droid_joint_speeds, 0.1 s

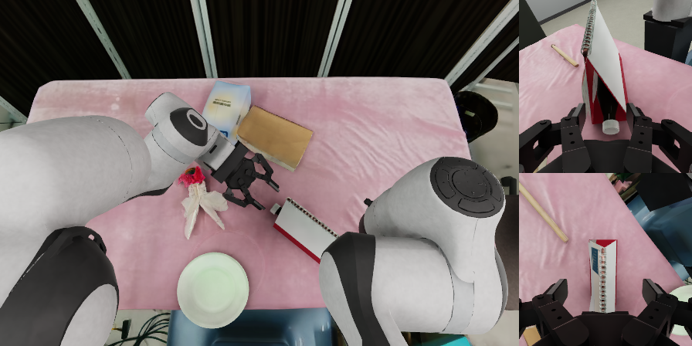R joints -6 -31 13 -158 9 127 82, 347 -204 237, -1 1 -100, -80 59 1, 85. L joints -8 30 -3 -115 -55 108 114, 470 -20 117, -41 -73 -54, -78 59 -21, 47. Camera 237 -7 847, 37 1 -93, 5 -100 1

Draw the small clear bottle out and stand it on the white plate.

[0.01, 0.15, 0.06, 0.05, 0.02, 0.11, 0.08, 0.00, 0.00, 0.12, -0.02, 0.05, -0.02, 0.08, 0.08, 0.43]
